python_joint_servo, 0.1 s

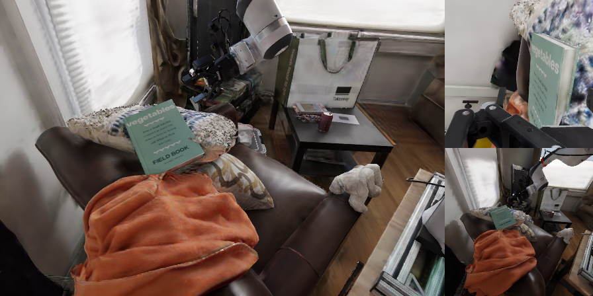R joints -1 34 8 -100 83 124 128, 707 247 496, 26 87 -41, 14 -46 -88, 89. Camera 138 659 798, 57 -57 -59, -68 -73 4
arm.servo_j([-0.025, 0.592, 0.148, -1.751, 1.457, 2.171, 2.234])
arm.gripper.move(0.089)

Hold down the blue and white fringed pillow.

arm.servo_j([-0.024, 0.600, 0.154, -1.737, 1.472, 2.186, 2.256])
